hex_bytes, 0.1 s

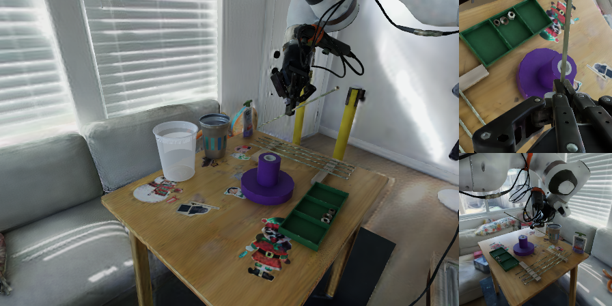R 159 231 651, -16 76 -63, -92 -35 -19, 5. Camera 424, 1 48 88, 100 -2 0

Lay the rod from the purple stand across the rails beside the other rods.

7B67AC85788477B778FFF
